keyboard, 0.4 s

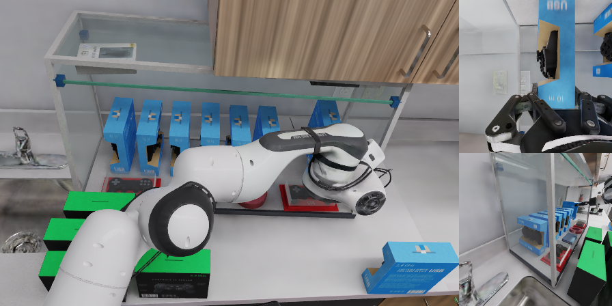R 376 698 791, 3 30 95, -100 0 3, 56. Camera 923, 7 71 70, 100 -10 0

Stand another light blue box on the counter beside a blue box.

> r1 x40
